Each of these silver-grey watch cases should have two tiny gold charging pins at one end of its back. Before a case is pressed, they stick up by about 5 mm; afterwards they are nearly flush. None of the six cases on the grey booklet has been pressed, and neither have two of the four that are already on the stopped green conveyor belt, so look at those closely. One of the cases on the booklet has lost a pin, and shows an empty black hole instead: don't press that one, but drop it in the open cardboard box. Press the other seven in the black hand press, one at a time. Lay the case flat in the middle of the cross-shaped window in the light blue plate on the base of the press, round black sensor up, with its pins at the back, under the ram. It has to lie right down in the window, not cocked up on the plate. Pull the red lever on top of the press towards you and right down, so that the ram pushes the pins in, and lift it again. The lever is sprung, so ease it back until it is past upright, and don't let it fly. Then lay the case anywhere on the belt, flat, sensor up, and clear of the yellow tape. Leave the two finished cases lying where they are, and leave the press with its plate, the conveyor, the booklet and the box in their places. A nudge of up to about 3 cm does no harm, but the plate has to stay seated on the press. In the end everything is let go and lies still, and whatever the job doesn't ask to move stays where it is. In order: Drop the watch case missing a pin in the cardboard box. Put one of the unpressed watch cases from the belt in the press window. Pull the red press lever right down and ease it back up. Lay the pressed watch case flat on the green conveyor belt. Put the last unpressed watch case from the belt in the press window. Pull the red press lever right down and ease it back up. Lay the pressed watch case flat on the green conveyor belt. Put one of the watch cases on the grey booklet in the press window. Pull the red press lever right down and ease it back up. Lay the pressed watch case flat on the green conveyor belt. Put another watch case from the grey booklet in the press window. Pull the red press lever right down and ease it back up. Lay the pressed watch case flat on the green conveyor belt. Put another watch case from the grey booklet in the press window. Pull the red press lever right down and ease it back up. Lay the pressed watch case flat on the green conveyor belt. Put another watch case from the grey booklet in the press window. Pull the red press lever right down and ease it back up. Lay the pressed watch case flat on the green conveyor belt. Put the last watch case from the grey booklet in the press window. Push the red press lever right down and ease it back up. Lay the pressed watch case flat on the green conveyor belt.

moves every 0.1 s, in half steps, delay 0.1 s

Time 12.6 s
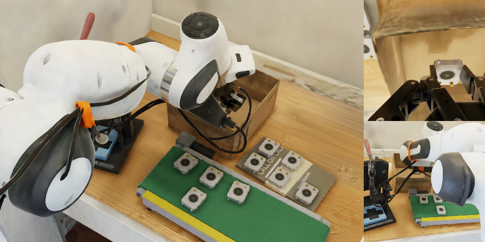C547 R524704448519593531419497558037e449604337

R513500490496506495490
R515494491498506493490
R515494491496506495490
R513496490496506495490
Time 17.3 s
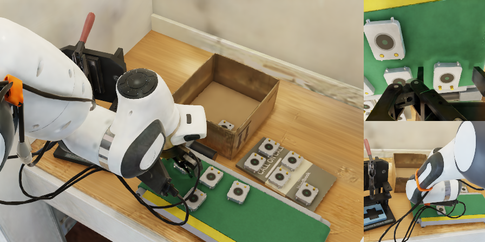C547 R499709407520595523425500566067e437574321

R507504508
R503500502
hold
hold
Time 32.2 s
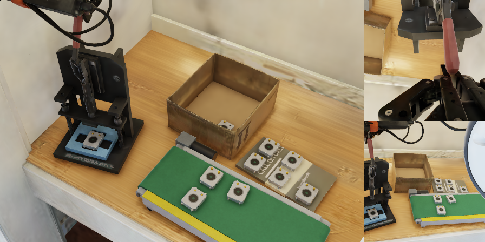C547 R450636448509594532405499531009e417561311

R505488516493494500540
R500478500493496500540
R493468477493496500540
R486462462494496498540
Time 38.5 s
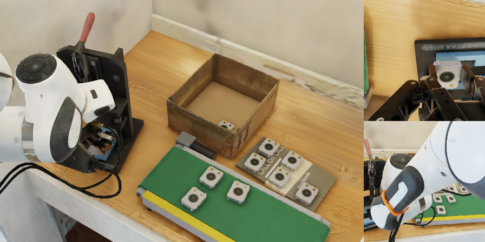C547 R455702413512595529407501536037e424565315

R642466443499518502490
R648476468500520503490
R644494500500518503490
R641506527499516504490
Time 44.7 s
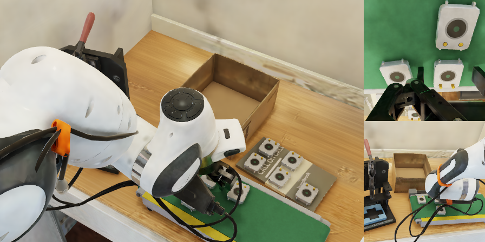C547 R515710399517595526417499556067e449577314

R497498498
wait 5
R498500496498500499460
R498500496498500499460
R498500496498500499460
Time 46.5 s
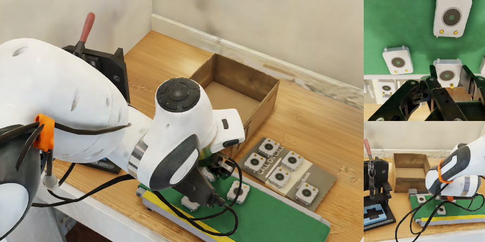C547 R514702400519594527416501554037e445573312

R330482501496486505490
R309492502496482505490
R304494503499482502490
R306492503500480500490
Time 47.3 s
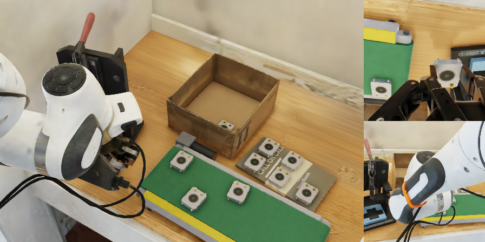C547 R461701405511596528407500537037e426563310

R402540591501488498490
R431550603501490498490
R468552604501494498490
R493554601
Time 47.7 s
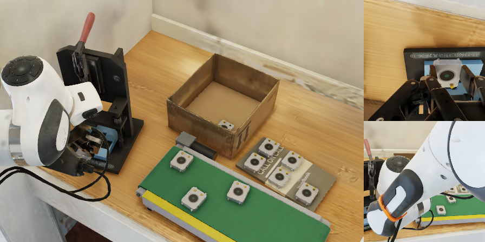C547 R442705416509595529404500529037e422566318

R511548587
R521542574
R519530555
R515520539
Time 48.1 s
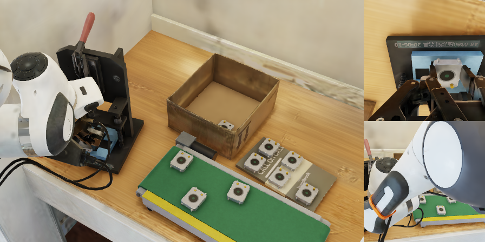C547 R442710424508595529404500529037e422571325

R509512527
R506508522
R505506519
R505506516
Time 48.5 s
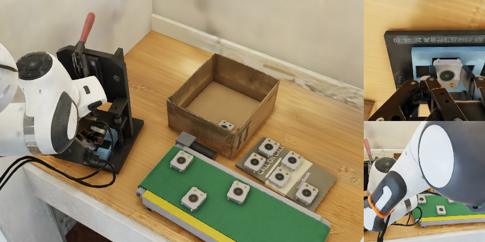C547 R443711426509595530404500529037e423573327

R505508514
R503508510
R502506504
hold
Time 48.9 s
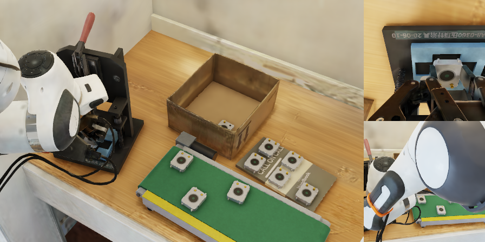C547 R443712428509595529404500529037e423574328

hold
R500498497
R500496497
R500496497
R500496497
R500496497
R500496497
R500496497
R500496497
R498502499500498500490
R500508500
R499512502
R500516503502496501490
R500516503
R500516503
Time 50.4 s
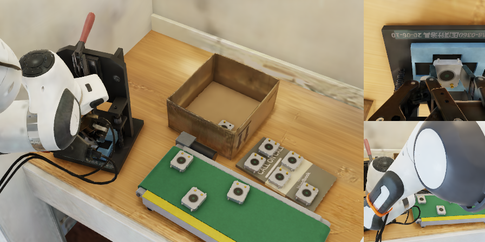C547 R444713429509595529404500529037e423575329

R501514506
R501512506
R502508507
R501506508
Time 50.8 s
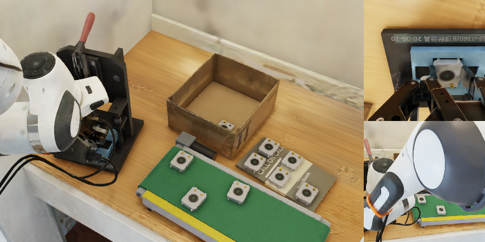C547 R444714428509596528404501528037e424576329

R501502508
R500500507
hold
hold
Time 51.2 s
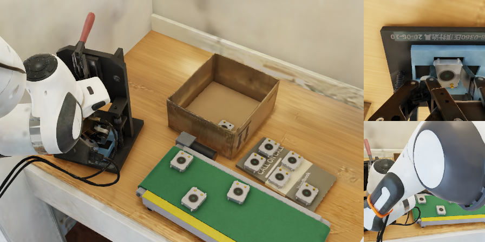C547 R444715429508595530404500527037e424576330

hold
hold
R499500502500500500519
R499500502500500500519
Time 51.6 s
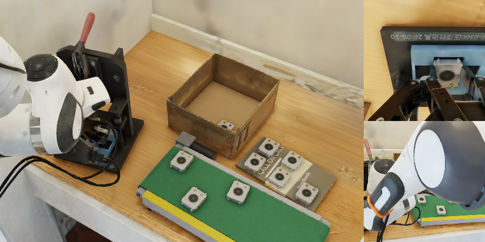C547 R444715429508595530404500527037e424576330

R499498502500500500519
R498500499500500500511
R499488492
R497476485
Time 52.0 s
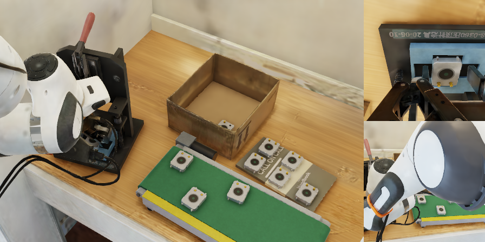C547 R444714430508595530404500527056e424576330

R493452470
R488430453497502500500
R484390435497504500460
R481360417496504499460
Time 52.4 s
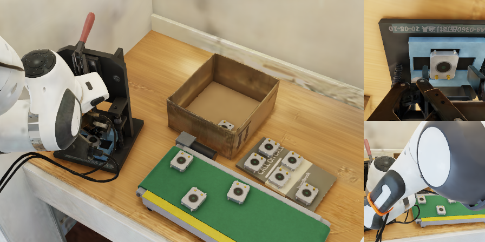C547 R443710430508594532404499527055e424574327

R484332419493504500460
R486314426492504501465
R489308439492504501475
R490312447492504501485
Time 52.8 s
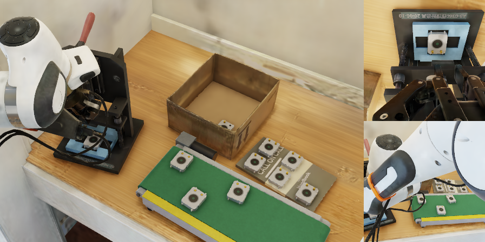C547 R442687427509594532404499528019e420563313

R493322467492502501494
R497328488493502502500
R506338522495502504500
R512348550494502505500
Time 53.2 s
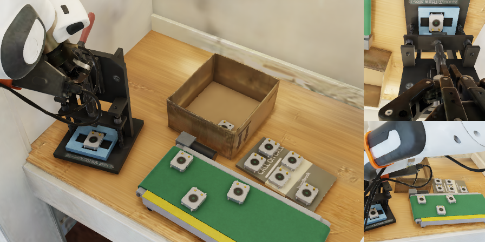C547 R443659426511594532404502528008e413556299

R519366577495502506500
R523378598494502508500
R525406612494500508500
R527430619494500508500
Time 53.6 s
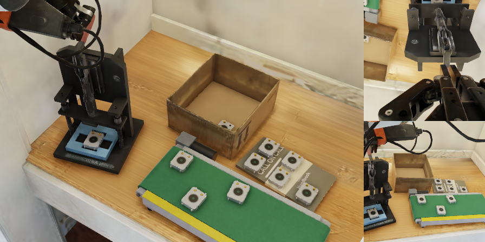C547 R447636436512594532404502529008e414556300

R527468619492500507500
R527496616491500505500
R517528596492498504500
R507546576493500502500
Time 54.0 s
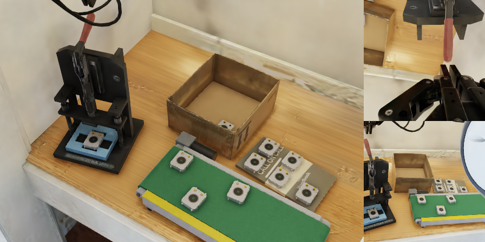C547 R453629452510594532404500529008e420563313

R499560547493500502500
R493562525493500500500
R490554513
R488546509
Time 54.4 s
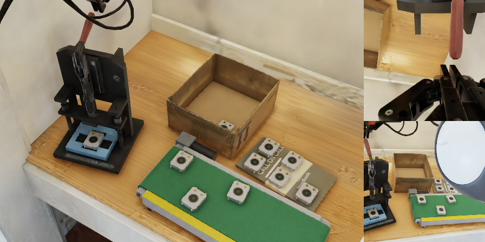C547 R455641460508595530404499528008e424570323

R483528492
R479514474
R474490452
R470470431
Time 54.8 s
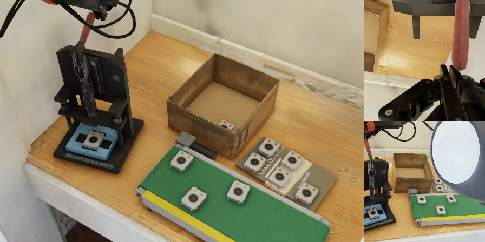C547 R454645460508595530404499528008e424571323

R463454404
R459448380
R448464347496504502500
R442486319492504504500
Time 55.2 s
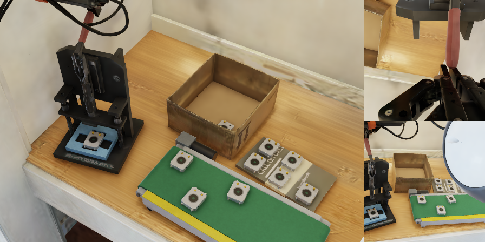C547 R452636454510594533404501527008e420564315

R440514305491504505500
R438540299488504506500
R439572300485502506500
R441600304484502505500
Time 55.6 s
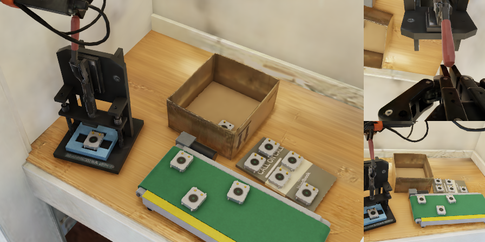C547 R446630438511593536404500528009e414556301

R447630323485502506500
R500500500500500500500
R500500500
hold
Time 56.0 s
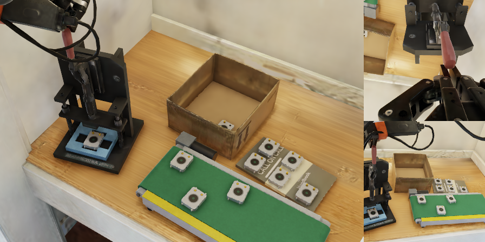C547 R445632434511593536404501528009e411554295

R498498496
R497500490
R496500489
R497500488
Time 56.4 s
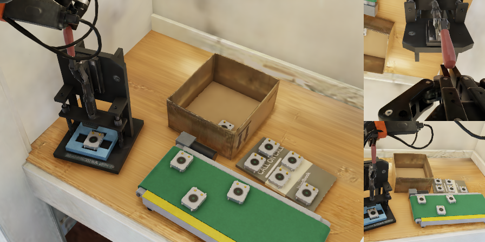C547 R445632435511593536404501528009e411555296

R497500488
R495514481490502503500
R493528477482502507500
R489532461482502507500
R485536451485502506500
R482540438489502504500
R477546425489502504500
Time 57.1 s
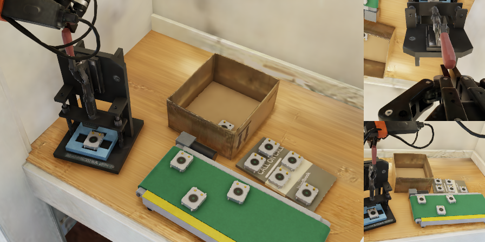C547 R445632433510594533404501528009e411554296

R473554411491502505500
R472560405492502504500
R470566404496502505500
R472568408
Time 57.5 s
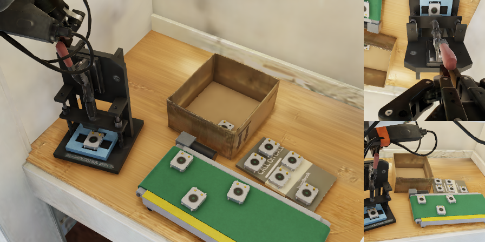C547 R443637426510595529404502528009e409553292

R476580413
R476588419
R481596433
R484602442
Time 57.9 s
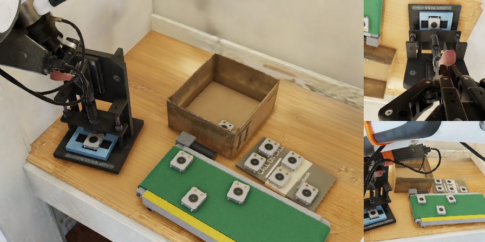C547 R440648417510595529404502527009e407552287

R491598466
R497594485499504504500
R503584500496504505500
R506578512498504503500
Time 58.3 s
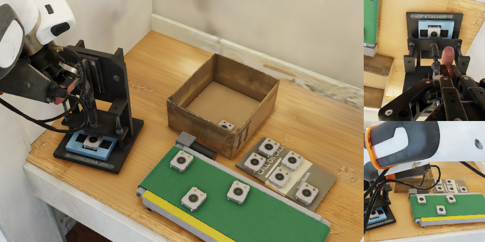C547 R439658415509595530404501527009e408553289

R506566515
R506556515
R506542512
R504532508499506502500
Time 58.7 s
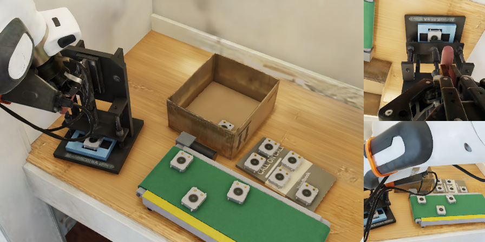C547 R440664416509595529404501527009e410554293

R504524505499506502500
R504522505
R502520504
R502520504
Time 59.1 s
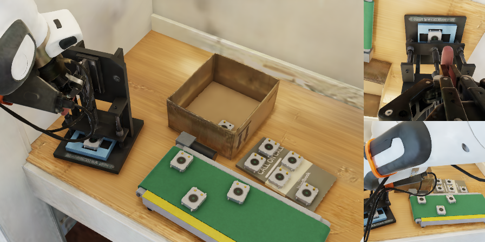C547 R440665417509595529404501527009e411554294

R503518502
R502516501
R502512501
R501512498
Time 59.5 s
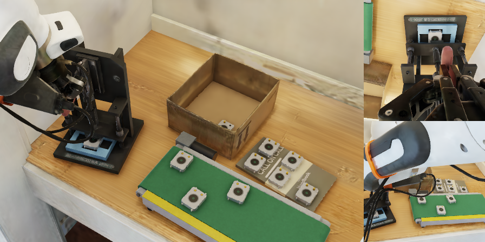C547 R440666417509595529404501529009e411554295

R501512498
R501512498
R501512498
R501512498
R501512498
R501512498
R501512498
R501510498
R499496489
R496482479
R490456464
R486430449
R489396461
R494370475
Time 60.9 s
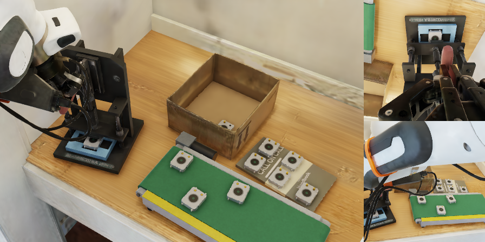C547 R440662416510595528404501529009e410554292

R502366507
R510372536
R517398561498496506500
R523422575495496506500
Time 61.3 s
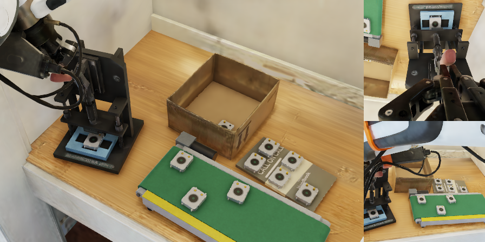C547 R441641421512594531405502531009e407553289

R527448589494494505500
R529460600494494505500
R529476603493494502500
R529488603493494502500
